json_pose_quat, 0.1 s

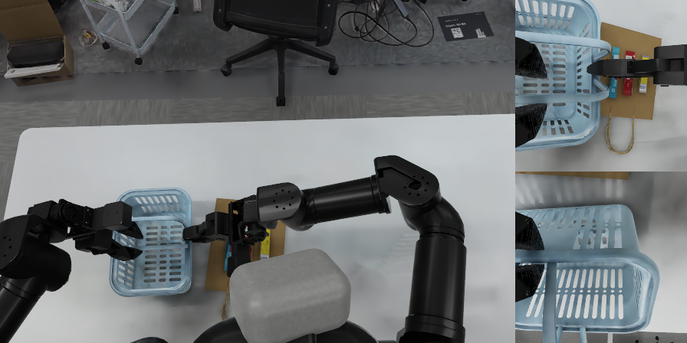R 319 221 144, -1 71 -70, -1 70 71, 14. L 279 317 253, 0 -43 -90, -100 -3 1, 28. Camera 23 32 1295, 38 1 -92, -2 -100 -1
{"right": {"position": [0.319, 0.221, 0.144], "rotation": [0.000, 0.006, -0.923, -0.385], "gripper": 0.014}, "left": {"position": [0.279, 0.317, 0.253], "rotation": [0.158, 0.700, -0.679, 0.154], "gripper": 0.028}}

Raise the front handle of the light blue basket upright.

{"right": {"gripper": 0.000}, "left": {"position": [0.301, 0.316, 0.259], "rotation": [0.155, 0.700, -0.680, 0.157]}}
